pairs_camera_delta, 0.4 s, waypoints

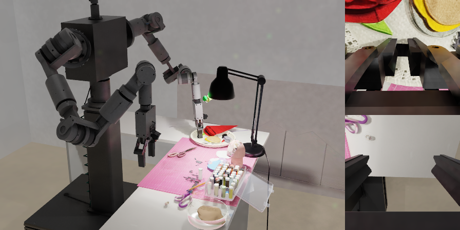R -94 169 1463, 0 94 34, -34 32 -88, 74. L 159 114 2300, 11 93 35, 13 34 -93, 14. Camera 922, 0 -94 -34

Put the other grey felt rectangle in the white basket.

R: position x=+0 y=+0 z=+0 | L: rotation rx=+0.0 ry=+0.3 rz=-0.2 grip=+26
